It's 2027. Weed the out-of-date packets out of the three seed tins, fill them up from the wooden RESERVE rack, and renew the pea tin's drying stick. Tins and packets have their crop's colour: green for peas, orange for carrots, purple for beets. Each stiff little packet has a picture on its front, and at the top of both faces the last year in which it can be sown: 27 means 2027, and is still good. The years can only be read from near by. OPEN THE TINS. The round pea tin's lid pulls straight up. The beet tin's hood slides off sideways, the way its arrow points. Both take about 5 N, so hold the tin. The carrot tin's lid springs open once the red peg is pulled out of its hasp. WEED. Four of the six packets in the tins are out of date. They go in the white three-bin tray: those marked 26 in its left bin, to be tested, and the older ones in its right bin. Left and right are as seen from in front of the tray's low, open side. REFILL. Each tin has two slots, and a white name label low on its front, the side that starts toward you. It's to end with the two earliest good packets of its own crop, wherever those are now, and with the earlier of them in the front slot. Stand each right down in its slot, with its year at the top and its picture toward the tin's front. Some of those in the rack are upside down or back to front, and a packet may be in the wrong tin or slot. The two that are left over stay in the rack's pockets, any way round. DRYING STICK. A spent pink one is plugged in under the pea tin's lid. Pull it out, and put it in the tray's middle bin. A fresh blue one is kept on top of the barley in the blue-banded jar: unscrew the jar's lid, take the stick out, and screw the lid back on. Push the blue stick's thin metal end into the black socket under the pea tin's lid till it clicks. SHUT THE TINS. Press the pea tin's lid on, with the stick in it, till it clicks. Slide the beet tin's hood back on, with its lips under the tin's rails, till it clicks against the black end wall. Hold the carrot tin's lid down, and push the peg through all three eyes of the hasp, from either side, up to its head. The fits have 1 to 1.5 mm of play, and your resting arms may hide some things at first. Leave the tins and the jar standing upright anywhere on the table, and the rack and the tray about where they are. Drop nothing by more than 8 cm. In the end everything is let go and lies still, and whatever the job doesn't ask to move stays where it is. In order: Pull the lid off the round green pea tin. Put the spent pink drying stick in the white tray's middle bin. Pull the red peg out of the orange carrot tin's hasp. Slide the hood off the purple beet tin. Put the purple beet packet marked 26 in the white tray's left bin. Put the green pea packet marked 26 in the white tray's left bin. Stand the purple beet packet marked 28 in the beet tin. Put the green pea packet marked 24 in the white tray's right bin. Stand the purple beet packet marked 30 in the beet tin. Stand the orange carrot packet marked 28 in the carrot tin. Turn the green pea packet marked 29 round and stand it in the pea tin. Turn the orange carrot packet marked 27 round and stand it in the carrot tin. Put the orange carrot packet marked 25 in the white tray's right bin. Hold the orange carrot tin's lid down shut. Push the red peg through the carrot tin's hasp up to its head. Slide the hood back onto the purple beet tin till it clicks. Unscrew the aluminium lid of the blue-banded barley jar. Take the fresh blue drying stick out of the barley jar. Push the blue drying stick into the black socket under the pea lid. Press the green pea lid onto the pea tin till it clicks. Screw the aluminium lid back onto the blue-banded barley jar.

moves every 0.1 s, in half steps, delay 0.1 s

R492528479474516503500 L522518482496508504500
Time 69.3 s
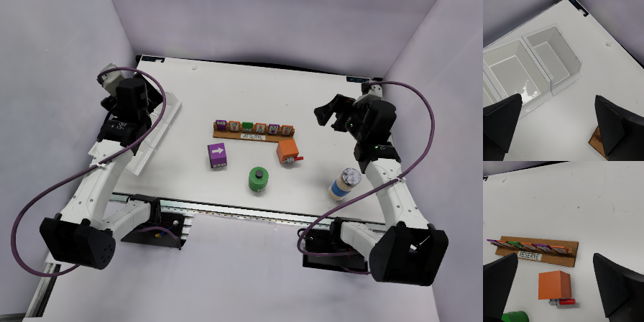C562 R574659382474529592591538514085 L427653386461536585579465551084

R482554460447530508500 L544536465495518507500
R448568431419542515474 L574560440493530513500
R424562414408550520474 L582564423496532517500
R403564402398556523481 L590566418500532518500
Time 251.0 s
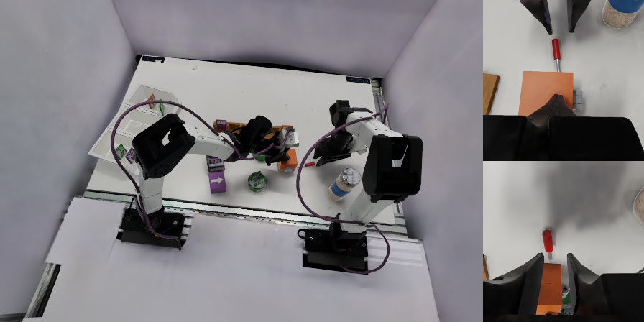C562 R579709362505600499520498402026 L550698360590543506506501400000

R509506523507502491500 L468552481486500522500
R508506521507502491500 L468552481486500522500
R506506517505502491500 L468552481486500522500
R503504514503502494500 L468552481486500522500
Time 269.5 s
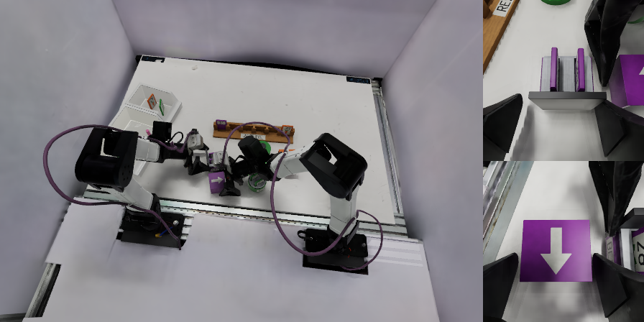C562 R485714341413546484482500598084 L478712366592536515515501401082

L498522484
L498516484
L498514484
L498516484
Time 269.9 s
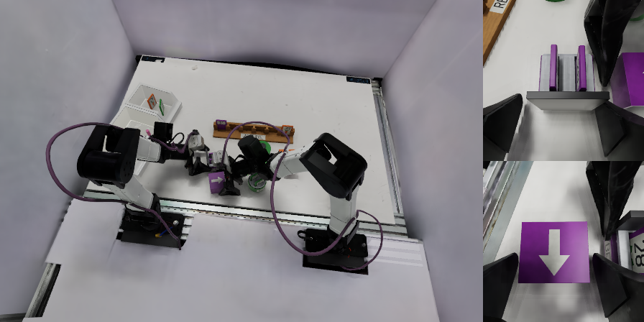C562 R484714341413546484482500598084 L479713366592537515515501401082

L498516482
L496514484
L497508492
hold
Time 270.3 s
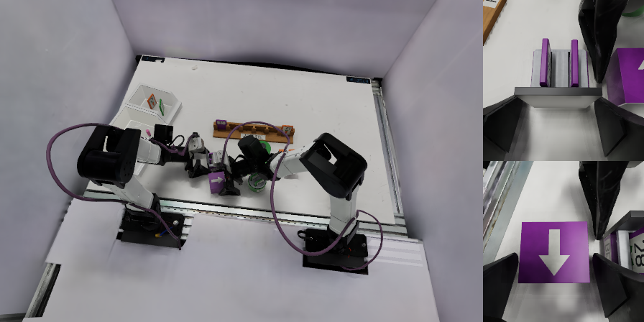C562 R484714341413546484482500598084 L478715364592538514515499401082

hold
hold
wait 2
R502502498500498498460 L500500500500500500460
R502502498500498498460 L500500500500500500460
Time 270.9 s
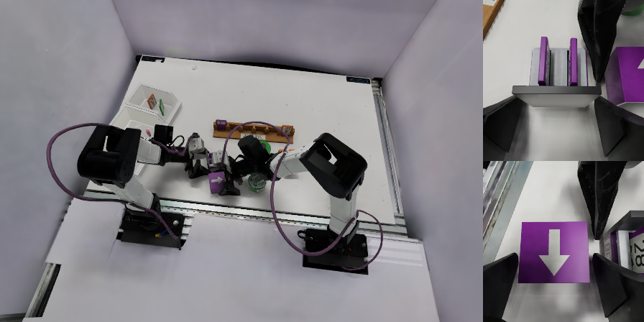C562 R484714341413546484482500598073 L478715364591538514515499401072

R502502498500498498460 L500500500500500500460
R502502498500498500460 L500500500500500500460
R502502498500498500460 L500500500500500500460
R502502498500498500460 L500500500500500500460
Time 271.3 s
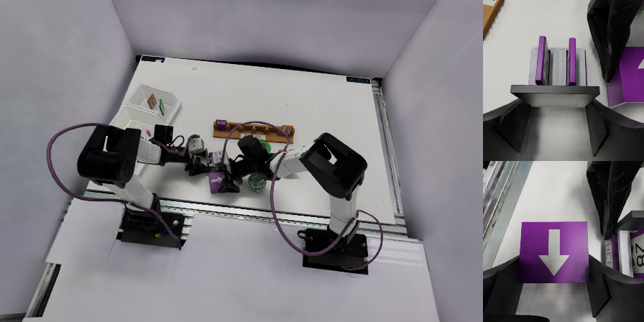C562 R484714341413546484482500598062 L478715364592538514515499401062

R511480495498498496490
R521458492495498494490
R549426489495494494490
R573394488498490496490
